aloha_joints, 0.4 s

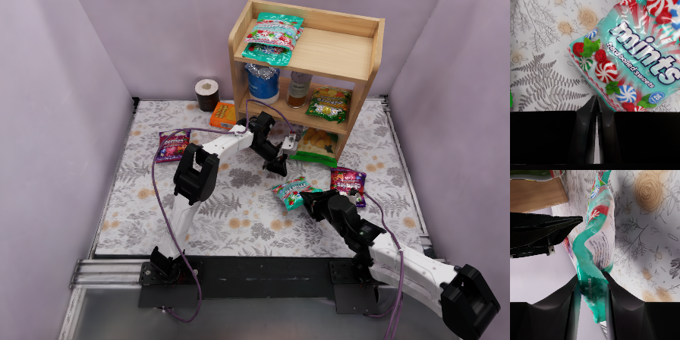R joints 39 43 9 4 15 99, 226 -134 94, 82 32 -47, -44 -17 -88, 21. L joints -35 135 111 -52 56 61, 333 -74 69, -36 -77 -54, -93 32 16, 0. Camera -177 21 951, 51 1 -86, 0 -100 -2
[-0.606, 2.352, 1.939, -0.904, 0.984, 1.061, 0.00, 0.684, 0.749, 0.159, 0.077, 0.268, 1.728, 0.23]

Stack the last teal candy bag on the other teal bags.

[-0.595, 2.317, 1.997, -0.911, 0.987, 1.069, 0.00, 0.706, 0.669, 0.218, -0.013, 0.301, 1.731, 0.00]
